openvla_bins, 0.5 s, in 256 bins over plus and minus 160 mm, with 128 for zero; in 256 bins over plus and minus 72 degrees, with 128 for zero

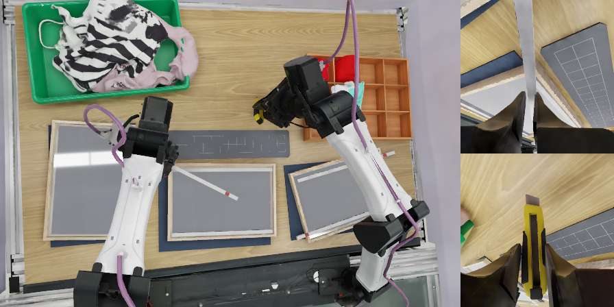R 82 -114 811, -35 -24 90, 64 64 42, 28. L -155 26 786, -18 9 98, 44 -88 16, 9. Camera 864, 18 -7 -98

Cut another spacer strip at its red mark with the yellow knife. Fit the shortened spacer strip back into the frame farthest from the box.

159 146 116 77 109 164 0 182 100 157 132 126 107 0
